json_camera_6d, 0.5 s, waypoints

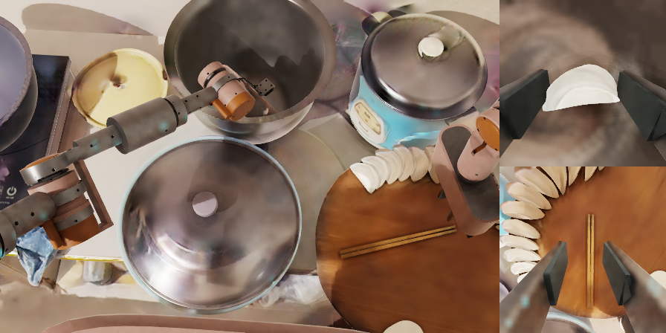R 332 63 855, 17 36 92, 22 89 -39, 32. L 30 -130 1167, 33 10 94, 67 68 -30, 57. Camera 1066, 0 -40 -91
{"right": {"position": [0.332, 0.063, 0.855], "rotation": [0.960, -0.268, -0.077, 0.217, 0.893, -0.394], "gripper": 0.032}, "left": {"position": [0.030, -0.130, 1.167], "rotation": [0.668, -0.727, -0.159, 0.668, 0.680, -0.303], "gripper": 0.057}}

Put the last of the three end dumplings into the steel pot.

{"right": {"position": [0.330, 0.065, 0.856], "rotation": [0.960, -0.271, -0.075, 0.222, 0.892, -0.394], "gripper": 0.032}, "left": {"position": [0.027, -0.148, 1.139], "rotation": [0.663, -0.732, -0.157, 0.675, 0.675, -0.299], "gripper": 0.078}}
